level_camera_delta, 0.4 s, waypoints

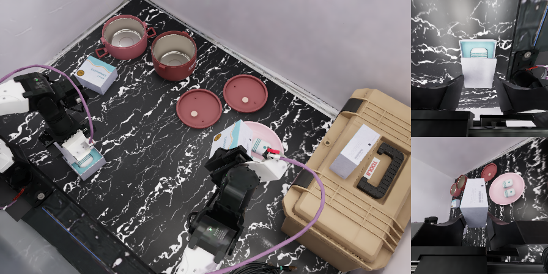R 77 857 383, 19 39 90, 68 61 -40, 46. L -347 1049 511, 22 94 -24, -72 -1 -70, 77. Camera 1131, 3 89 45, 100 -3 0

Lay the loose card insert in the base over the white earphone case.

R500500500500500500494 L515510486500497500495
